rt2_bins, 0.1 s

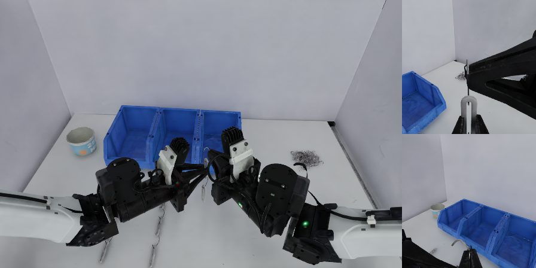R 273 -23 298, 83 56 -2, 56 -83 2, 3. L 270 1 256, 57 -82 -5, -82 -57 0, 12. Camera -133 0 706, 76 1 -65, 2 -100 2

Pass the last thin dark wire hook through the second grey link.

0 128 128 128 128 128 128 251 128 128 127 128 128 128 232
